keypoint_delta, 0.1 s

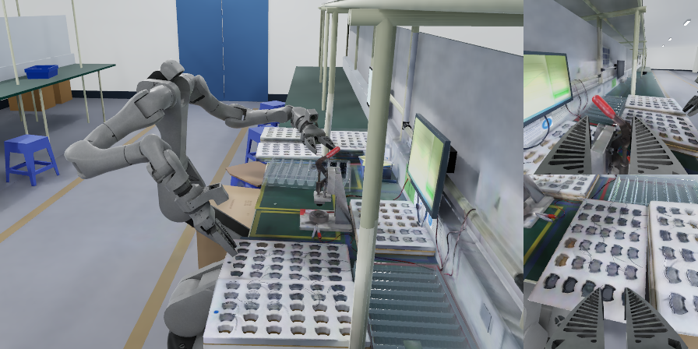R -92 707 1268, 55 83 5, 10 0 -100, 37. L 246 529 1729, 24 17 -96, -97 0 -24, 69. Camera 818, 0 34 94, 100 0 0

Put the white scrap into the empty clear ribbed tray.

R511500517497502496499501510 L500500500496500499505500501
